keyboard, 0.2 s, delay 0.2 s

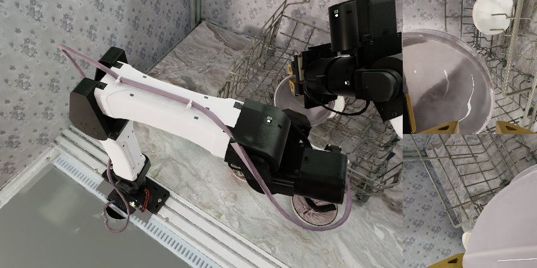R 190 372 372, -16 69 70, 21 72 -66, 11. L 181 420 283, 47 45 76, -18 89 -41, 23. Camera 706, 1 85 53, 100 -1 0

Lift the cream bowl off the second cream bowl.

R> d10 r20 w26 i5 e1 l1 x11 L> a33 f3 w24 k5 q3 j2
